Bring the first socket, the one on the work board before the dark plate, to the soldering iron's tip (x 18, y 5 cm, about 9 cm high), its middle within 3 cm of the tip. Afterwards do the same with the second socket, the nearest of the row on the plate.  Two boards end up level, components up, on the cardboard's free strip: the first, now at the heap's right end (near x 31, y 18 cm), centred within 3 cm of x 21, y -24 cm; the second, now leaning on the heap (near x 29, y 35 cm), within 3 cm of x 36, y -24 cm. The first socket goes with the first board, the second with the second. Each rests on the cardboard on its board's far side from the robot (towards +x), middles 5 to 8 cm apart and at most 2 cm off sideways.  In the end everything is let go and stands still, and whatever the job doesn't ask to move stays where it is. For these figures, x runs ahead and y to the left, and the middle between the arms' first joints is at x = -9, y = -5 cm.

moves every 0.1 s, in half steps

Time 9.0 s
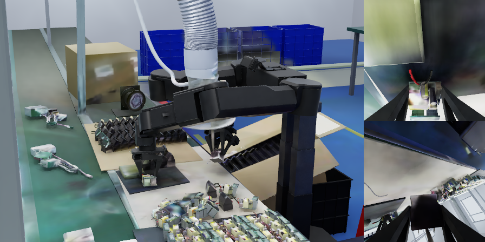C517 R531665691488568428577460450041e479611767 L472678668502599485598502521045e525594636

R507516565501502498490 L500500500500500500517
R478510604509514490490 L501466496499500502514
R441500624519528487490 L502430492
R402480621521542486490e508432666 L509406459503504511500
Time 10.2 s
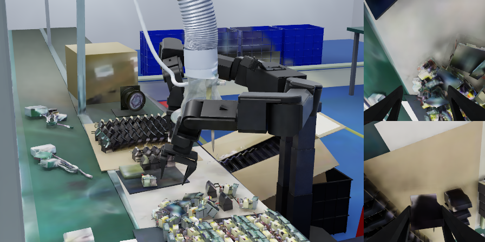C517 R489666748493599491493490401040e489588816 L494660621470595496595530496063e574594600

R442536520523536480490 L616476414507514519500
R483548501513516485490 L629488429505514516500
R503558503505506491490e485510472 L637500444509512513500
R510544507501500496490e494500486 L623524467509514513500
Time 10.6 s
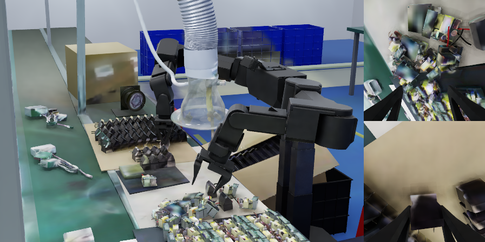C517 R484675749500600498481498402040e487588811 L517659605459591503590541488063e605600595

R503522511 L604540488512516516500
R504504501 L553548506508514509500
R504504501 L511548512503506503500
R506504502 L485524514501506503500
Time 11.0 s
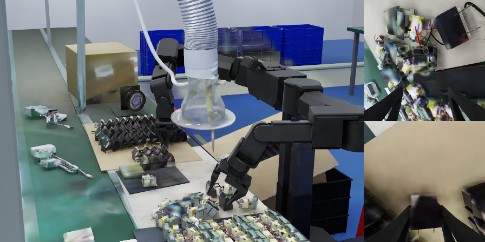C517 R484676749500600498481498402040e487588810 L524666604452587510585549483063e618602597

R504502501e500490494 L495508509
R503502503e502490494
R505504506 L503500499
R505504506 L503500497
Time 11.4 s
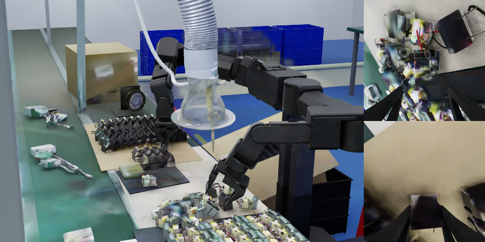C517 R484676749500600498482498402040e487587809 L524667605452587511585549482063e617602596

R505502504 L503500497
R505502504
R505502504
R503500503
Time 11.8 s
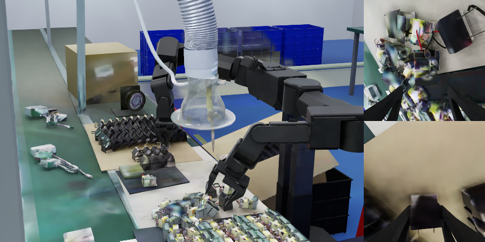C517 R484676749500600498482498402040e487587809 L524667605452587511585549482063e617602596

hold
hold
R501502503500502500520
R500502500500502500520
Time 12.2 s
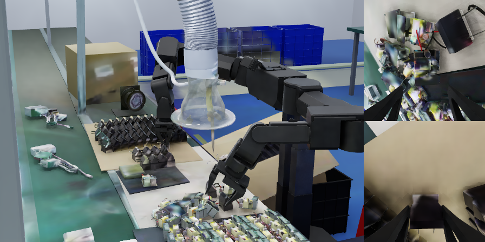C517 R485676750500600499482499402050e487587809 L524667605452587511585549482063e617602596

R500498500500500500515
R499496496
R497496495
R499498496
R499498496
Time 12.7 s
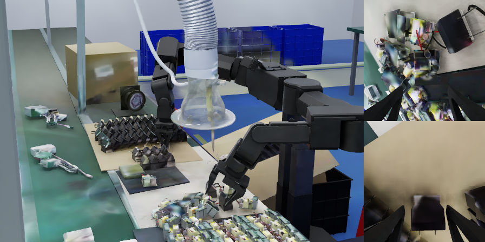C517 R485677750500600499482499402058e487586809 L524667605452587511585549482063e617602596

R495466496497502503500
R489432496496502505500
R471404493497516503500
R464396487495532496500
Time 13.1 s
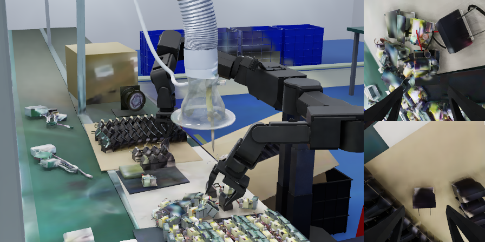C517 R485664748503600497476498403058e490579809 L524667605452587511585549482063e617602596

R433426459492552493500
R424456426488564486500
R421502396489558488506
R425530385488552490506
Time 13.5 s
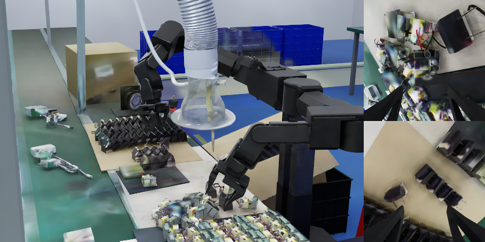C517 R475656731511598483440493420062e490571797 L524667605452587511585549482063e617602596

R438536376488546490505e460552406
R447538375490542491500e460568412
R461526362486542490500
R466514358490538493500
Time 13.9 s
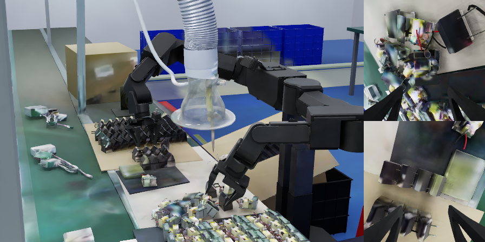C517 R468662705513595471418495443064e484581779 L524667605452587511585549482063e617602596

R483512357493534496505e490550405
R494520364495536494505e490564417
R520520360490532486500
R528508356494528494500
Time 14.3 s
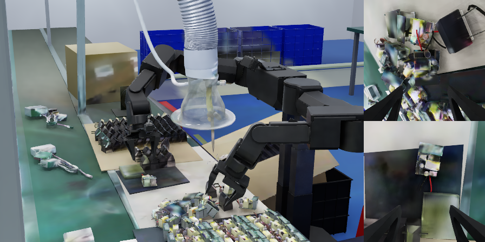C517 R468665677510593465406498466068e484589761 L524667605452587511585549482063e617602596

R531504373495524494500
R526508401497522495500e513536431
R508532448499516496500e503544463
R504544474499506496500
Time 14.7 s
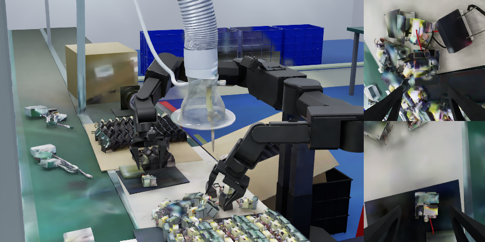C517 R474667660509592461403501478068e486594748 L524667605452587511585549482063e617602596

R492530493
R490514497
R494506498
R496506499
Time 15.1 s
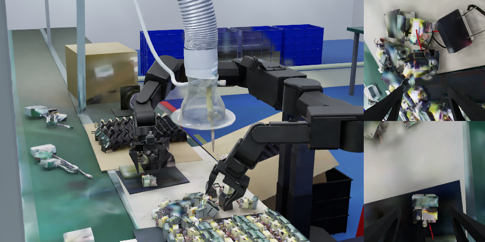C517 R473669660509592462402501479068e486596747 L524667605452587511585549482063e617602596

R496506499
R498506499
R498506499
R500504500
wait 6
R506506502502502501500
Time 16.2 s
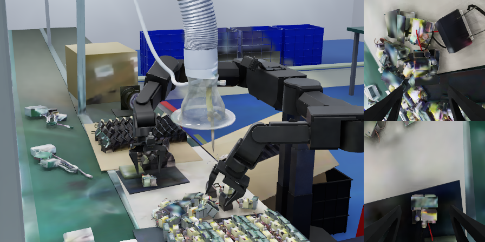C517 R472669660508592462402500479068e487596747 L524667605452587511585549482063e617602596

R513512504506502500500
R512526502504500499500
R510536495
R506540494
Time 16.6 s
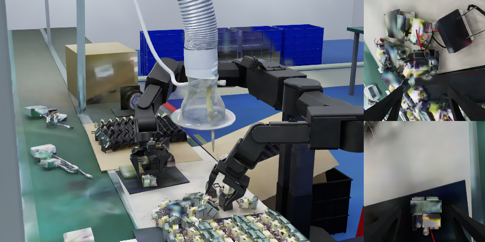C517 R474675660508593464402500480068e487599745 L524667605452587511585549482063e617602596

R500534494
R497518495e496524501
R497510495e494520505
R502500492495502496500
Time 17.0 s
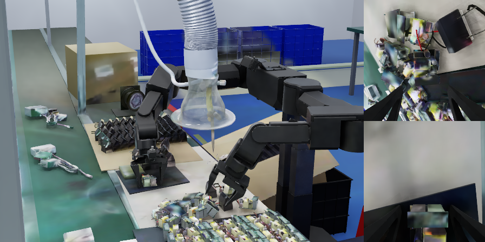C517 R474680659507593465402500480068e487603744 L524667605452587511585549482063e617602596

R497494497
R498490499
R498492499
R498492499
R498492499
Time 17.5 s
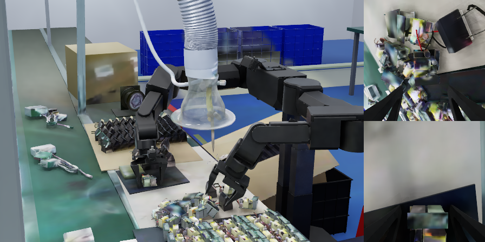C517 R474679658508593464402500480068e487604744 L524667605452587511585549482063e617602596

R497494501
R497496503
R497496501
hold
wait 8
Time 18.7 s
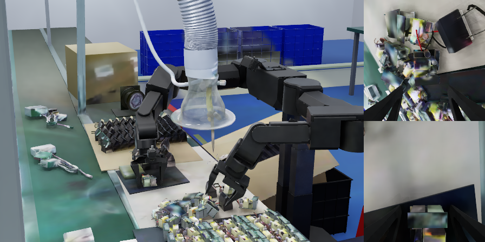C517 R474679658508593464402500480068e487604744 L524667605452587511585549482063e617602596

hold
hold
R500500500500502500460
R500502500500500500461
R500500500500500500474
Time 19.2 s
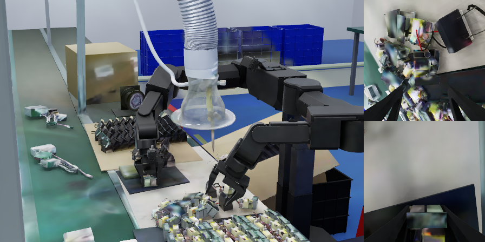C517 R474679658508593464402500480044e486604744 L524667605452587511585549482063e617602596

R497500501500502500486
R497500501500500500486
R499500502500500500486
R496466505
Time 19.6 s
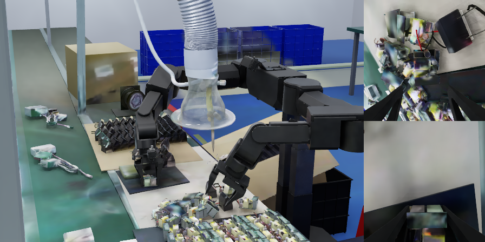C517 R474679659508593464402501480044e486602746 L524667605452587511585549482063e617602596

R495432511499500502490
R490412545501504503490
R492416581506506500490
R502444622514508496490
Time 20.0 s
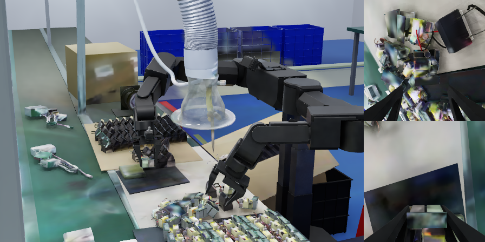C517 R471665670506594467401501486044e484593757 L524667605452587511585549482063e617602596

R509462635517510493490
R528476639514506490490e487478630
R530488639511508491490e492492634
R544494635505506489490
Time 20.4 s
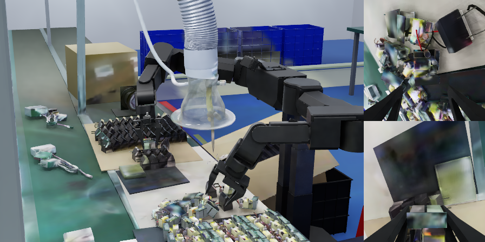C517 R473660698509596475400508496044e482588783 L524667605452587511585549482063e617602596

R552500635507504490490
R562496632507498492490
R562498632504498493490
R569498628501496496490
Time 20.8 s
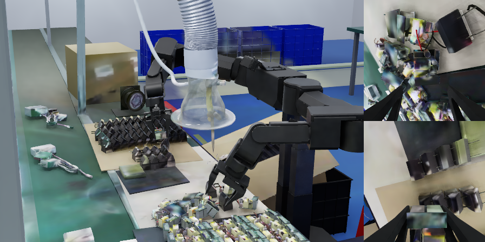C517 R483659724514596477401514498044e487587808 L524667605452587511585549482063e617602596

R576496626501494498490e551510633
R584496620497488501490e560518631
R589498611491486503490
R584530580483474507490
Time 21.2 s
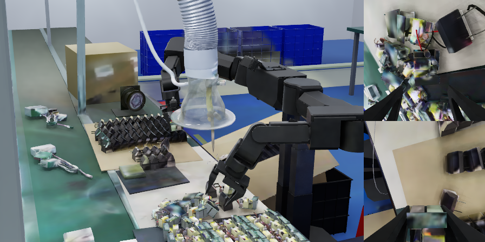C517 R496659747512596474401510490044e498591832 L524667605452587511585549482063e617602596

R574558552476462511490
R543578509482468505490
R512580481487478502490
R494562477495488503490
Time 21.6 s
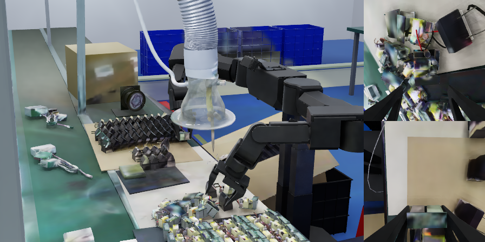C517 R503672749511592462405500470044e501599839 L524667605452587511585549482063e617602596

R497552489
R499536496
R499532496
R498520493
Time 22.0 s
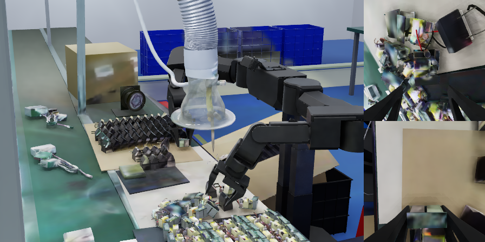C517 R502677749512592463405500470044e499602837 L524667605452587511585549482063e617602596

R500512494
R502508494
R502508494
R502508494
R502508494
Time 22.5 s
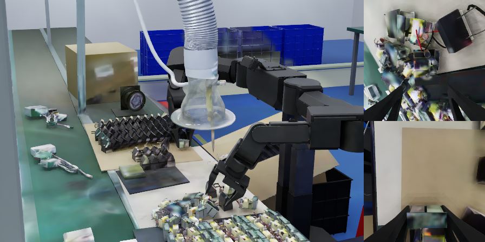C517 R502678748512592463405500469044e498602837 L524667605452587511585549482063e617602596

R501506496
hold
hold
hold
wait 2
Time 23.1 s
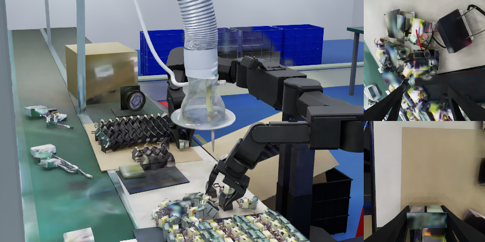C517 R502679748512592463405500469044e498602836 L524667605452587511585549482063e617602596

R500500500500500500516
R500500500500500500516
R500500500500500500513
hold
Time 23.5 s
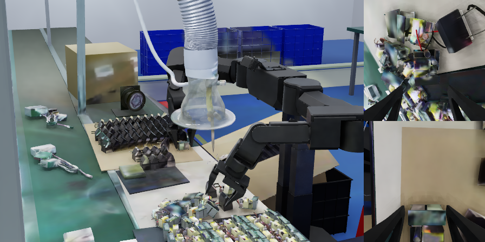C517 R502679748512592463405500469058e498602836 L524667605452587511585549482063e617602596

hold
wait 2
R496464499497500503500
R494428498496500507500
R497400491490484514500
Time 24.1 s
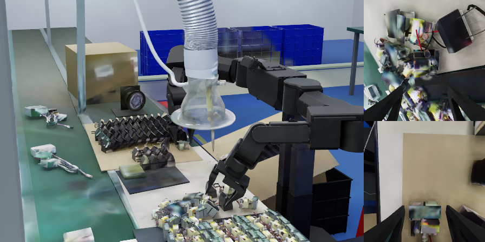C517 R502672747512592463406498466058e498599836 L524667605452587511585549482063e617602596

R502392486484464518500
R483418474484452524500
R457438455482446530500
R440462437484442531506
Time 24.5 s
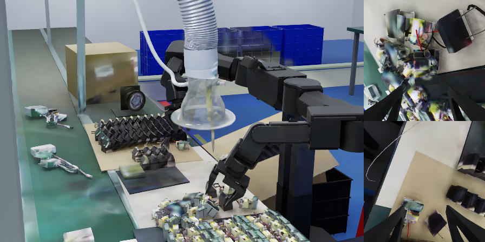C517 R499659742512590458428479434059e498594833 L524667605452587511585549482063e617602596

R442468430487438529506
R454470425490440526506
R465472422492438525500
R477484424499436525500
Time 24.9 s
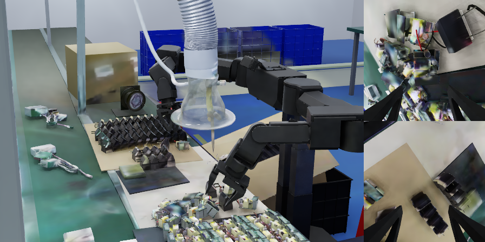C517 R490656729513591461473466410065e488596817 L524667605452587511585549482063e617602596

R486498429503438524500
R495518434515438519500
R501526435525438514500e479440372
R504524439531450501500e498382357
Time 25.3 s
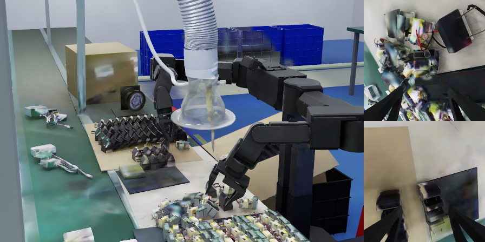C517 R489661715518596479520475405065e481598795 L524667605452587511585549482063e617602596

R478514456540466500500
R477524466523488494500
R493544483512498495500
R504530501502500494500
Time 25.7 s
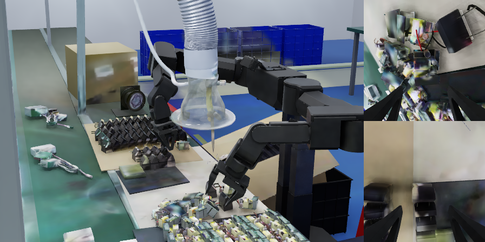C517 R488666709522597495531488406065e482587777 L524667605452587511585549482063e617602596

R500514506
R498496499
R498494499
R498494499
R498494499
R499496502
R499496502
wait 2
R506518495498504499505 L503506497499500502500
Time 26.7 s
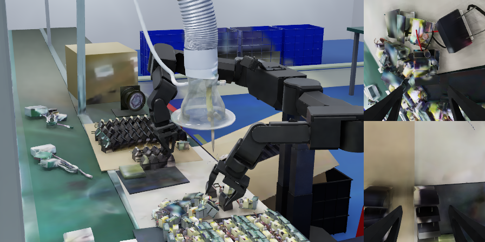C517 R487668709521598495531488406066e482589776 L523667605452587511585549482063e617602596

R513538493498506499505 L506512494501502504500
R522548496 L500526500
R518550501 L491538510501502496500
R510532501 L481536513
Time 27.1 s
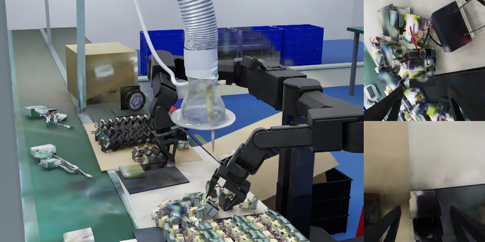C517 R489675708521597493528487405069e480595776 L523670604450586511584551482063e617602596

R506524502503500499500 L475530513
R505516504e501498490 L482524511
R506510502e503494490 L492520506503500499500
R503508503 L494514505
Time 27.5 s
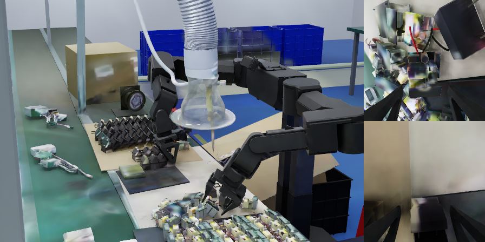C517 R490677709523597494528487405069e480596776 L521674604450586511584551482063e614603596

L496510507
L494508506
L493508508
L495508509
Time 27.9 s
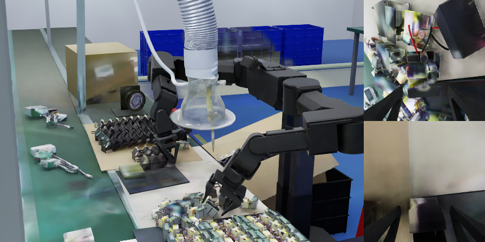C517 R490677708522597494528488405069e480596775 L521674604450586511584551482063e614603596

L495506509
L496504507
L496502505
hold
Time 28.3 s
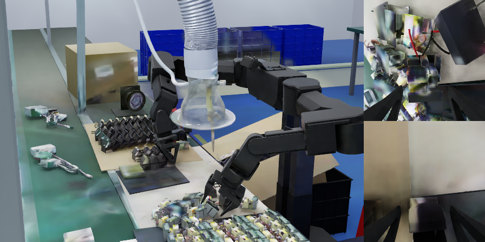C517 R490677708522597494528488405069e480596775 L521675605451586512584551482063e613603596

hold
hold
R500500500500500500460 L500500500500500500466
R500498500500500500460 L500500500500500500466
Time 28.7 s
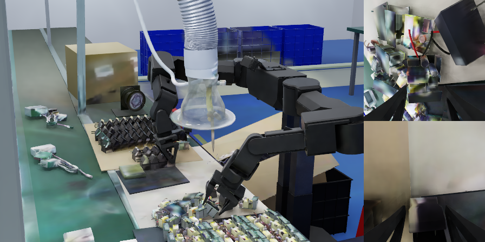C517 R490677708522597494528488405048e480596775 L520675605451586512584551482048e613603596

R500500500500500500474 L500500500500500500478
R500500500500500500489 L500500500500500500486
R502500501500500500489 L500500500500500500486
R502500501500500500489 L500500500500500500486
R521486515496500501490 L495462488499500504490
R541474529489498501490 L493422477498498508490
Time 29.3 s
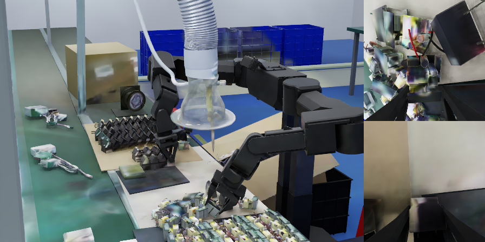C517 R491676709519598492528487405041e480596778 L521673605453587513585549481044e611602596

R558454535470490503490 L454390494498492506490
R551444537457490512490e505506625 L419376517501488503490
R579456535448486520490e509528620 L383410560504488489490
R602468529449480530490 L370438588506484479490
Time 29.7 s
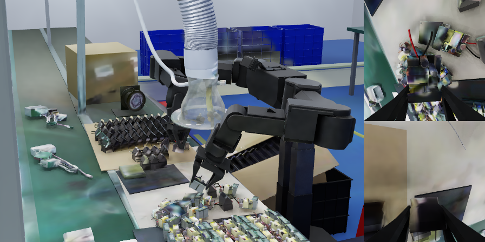C517 R500666712505593463538464415041e481599795 L508657614460591513591541494044e597599596

R638486513448476526490 L378480590501484469490
R647500499448474526490 L393504582499480464490
R647514476452476521490 L408524582495478461490
R643522456456480520490 L411524592493478462490
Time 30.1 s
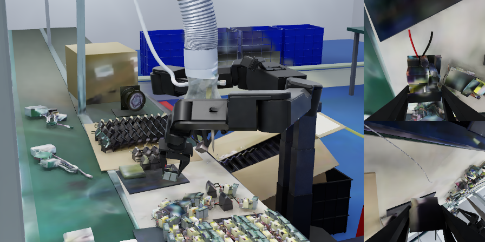C517 R522665707490572431556447436041e480615795 L489660636486598513599513508044e560591607

R609524431467484511490 L416520596489480467490
R566526428479488506490e503558396 L419522599486482471490
R504502439487502507490e500504437 L442532580491486474490
R480488448498504506490 L456542560491488481490e422534570
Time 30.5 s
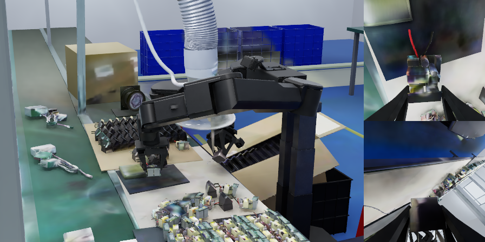C517 R533668694491561421563442448041e480627776 L476666657507600506598492517044e533587628

R483480459 L476542524497490491490e467552517
R492488470498502499490 L494552506505494497490
R502500488 L497532495
R497500495 L497516491
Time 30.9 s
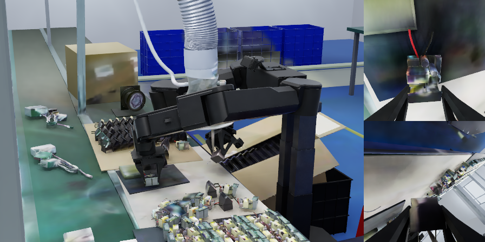C517 R532666689490561421563442448041e479624772 L474675660511599506597488520044e528595630

L495502488
L499502489
L502502488e509510486
L502502488e509510486
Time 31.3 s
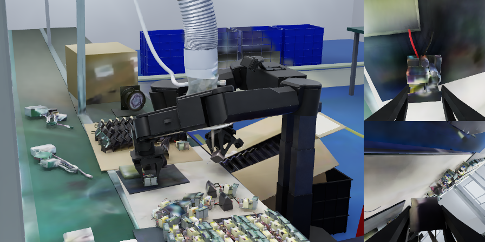C517 R532666689490561421563442448041e479624772 L474675660510599507597489520044e528596630

L504502489
L504500487
L504500489
L502500494
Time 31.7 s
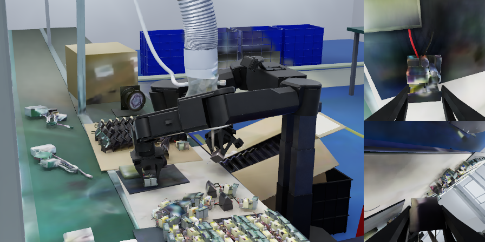C517 R532666689490560421563442448041e479624772 L474675659510599508597489521044e529596629

hold
hold
hold
hold
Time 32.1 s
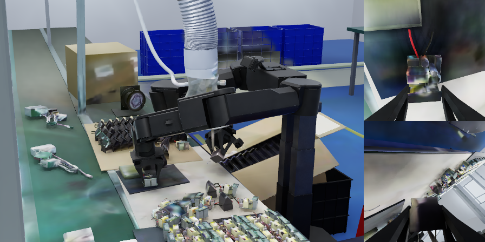C517 R532666689490560421563442448041e479624772 L474675659510599508597489521044e529596629

hold
hold
hold
R505508533501500498490 L500500500498500499517
R510518564501502496490 L500500500498500499517
